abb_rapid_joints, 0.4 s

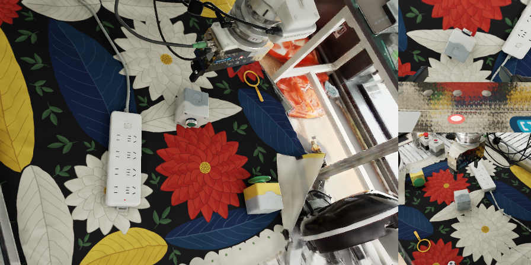R joints -8 -85 85 -89 -89 -9, 519 50 216, -2 4 -100, 3 -100 -4, 108. Camera 799 -376 760, -24 50 -83, 39 83 39
MoveAbsJ [-8.0,-85.5,84.6,-89.4,-88.6,-8.5], vmax, fine, tool0;
g_MoveTo 107.8;

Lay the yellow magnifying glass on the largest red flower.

MoveAbsJ [4.8,-85.9,93.9,-99.2,-89.7,4.3], vmax, fine, tool0;
g_MoveTo 91.9;
